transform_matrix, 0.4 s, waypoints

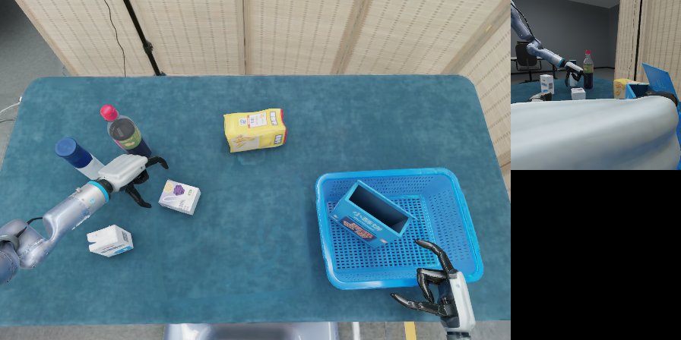R 281 -307 189, 50 85 17, 86 -51 1, 105, tips -19 68 139, -24 159 138, -30 78 90, -45 81 82, -56 79 62. L 482 246 56, -18 -65 -74, 96 -27 0, 97, tips 15 70 138, 26 154 139, 27 77 85, 41 83 72, 57 79 64. Camera 229 -7 838, 36 0 -93, 2 -100 1
right matrix: -0.092 0.863 0.498 0.281 -0.145 -0.506 0.850 -0.307 0.985 0.006 0.172 0.189; gripper: 0.105; thumb: -0.019 0.068 0.139; index: -0.024 0.159 0.138; middle: -0.030 0.078 0.090; ring: -0.045 0.081 0.082; little: -0.056 0.079 0.062
left matrix: 0.205 0.962 -0.182 0.482 0.713 -0.274 -0.645 0.246 -0.670 0.003 -0.742 0.056; gripper: 0.097; thumb: 0.015 0.070 0.138; index: 0.026 0.154 0.139; middle: 0.027 0.077 0.085; ring: 0.041 0.083 0.072; little: 0.057 0.079 0.064

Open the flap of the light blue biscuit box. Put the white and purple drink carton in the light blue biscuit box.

right matrix: -0.091 0.861 0.500 0.301 -0.145 -0.508 0.849 -0.297 0.985 0.004 0.171 0.189
left matrix: 0.202 0.965 -0.169 0.477 0.719 -0.263 -0.643 0.236 -0.665 0.009 -0.747 0.041; gripper: 0.094
